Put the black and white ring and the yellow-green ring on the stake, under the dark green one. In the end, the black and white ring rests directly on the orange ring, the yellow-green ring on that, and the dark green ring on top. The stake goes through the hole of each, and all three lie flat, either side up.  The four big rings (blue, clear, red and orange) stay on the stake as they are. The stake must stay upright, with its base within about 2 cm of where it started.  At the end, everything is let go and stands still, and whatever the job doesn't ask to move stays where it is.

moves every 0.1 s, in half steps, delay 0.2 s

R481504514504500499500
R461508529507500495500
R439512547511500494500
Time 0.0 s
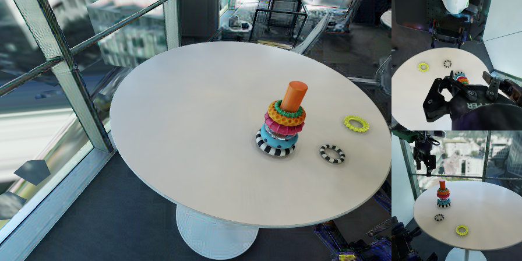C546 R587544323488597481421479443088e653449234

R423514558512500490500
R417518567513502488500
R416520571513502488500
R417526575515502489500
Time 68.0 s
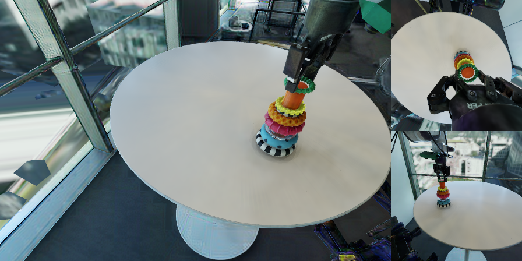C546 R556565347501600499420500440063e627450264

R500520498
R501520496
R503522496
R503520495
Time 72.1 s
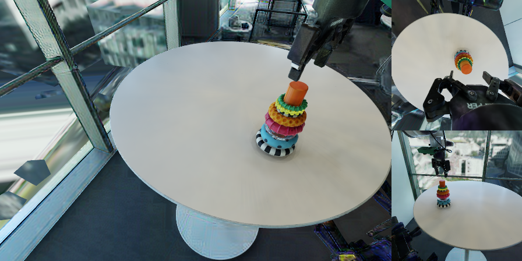C546 R557557346499600502420500440088e631449260

R496494501495500497500
R496498501495500497500
R494498501
R493498503
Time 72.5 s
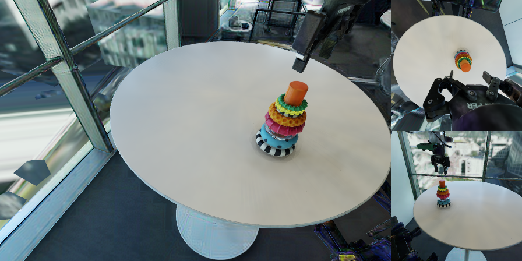C546 R557553346499600502420500440088e632448258

R493498505
R493502505
R493504503
R496506501
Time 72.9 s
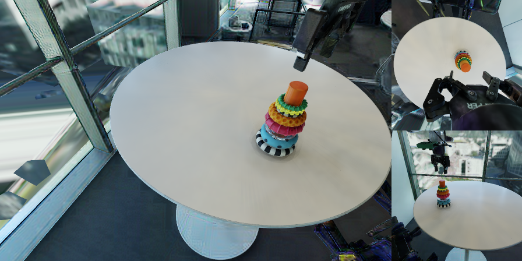C546 R557552346500600501420501440088e632448259

R496504499
hold
hold
R500496498
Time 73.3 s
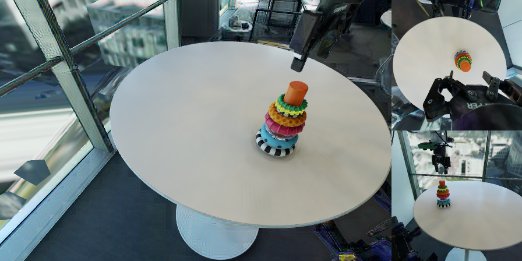C546 R557553347501600500420500440088e631449260

R500496498
hold
hold
R501498496
R501498496
R501498496
R501498496
R501498496
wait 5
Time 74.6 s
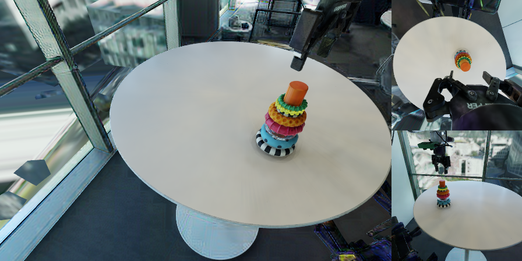C546 R556553347500600500420500440088e631449260

hold
hold
hold
hold
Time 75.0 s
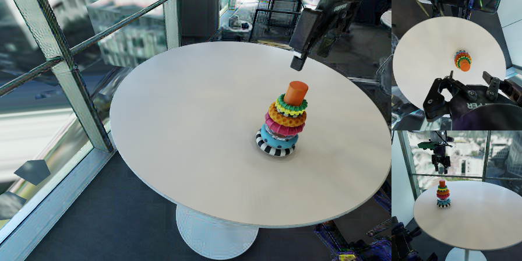C546 R556553347500600500420500440088e631449260

hold
hold
hold
hold
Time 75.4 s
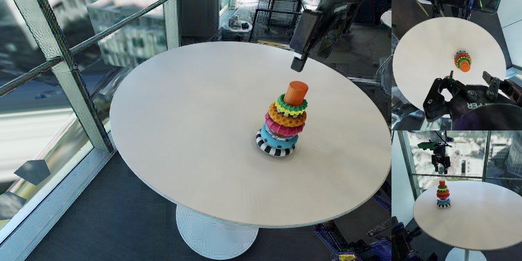C546 R557553346500600500420500440088e631449260

hold
hold
hold
